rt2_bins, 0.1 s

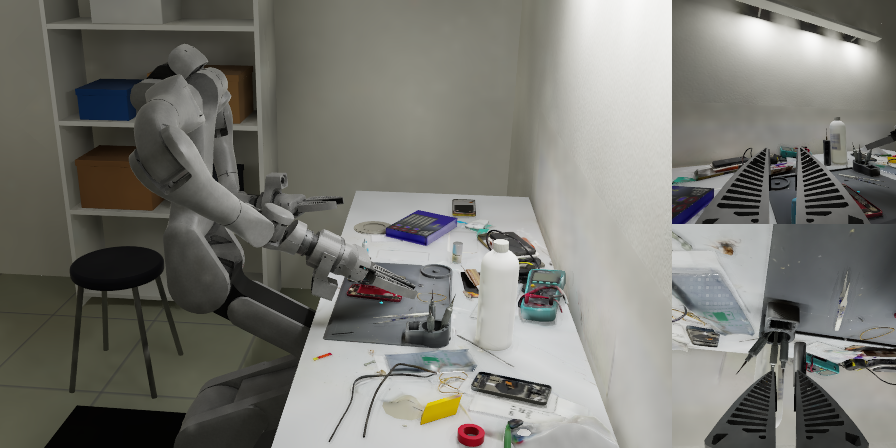R 533 -237 113, 88 14 -45, -18 98 -4, 25. L 325 211 159, 92 -34 19, -34 -94 0, 34. Camera 524 -1771 824, -9 93 -34, 100 10 0

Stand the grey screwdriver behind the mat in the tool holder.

0 130 128 129 129 127 128 200 128 128 128 128 128 128 178
